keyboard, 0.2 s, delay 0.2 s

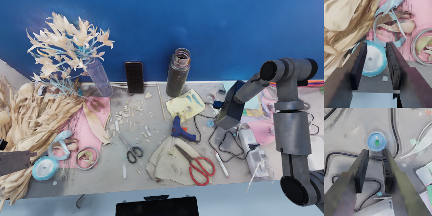R 271 547 222, 0 100 1, 46 0 89, 15. L -394 484 59, -3 96 29, 100 1 9, 21. Camera 622, 5 90 44, 100 -6 0

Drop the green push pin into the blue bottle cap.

esc
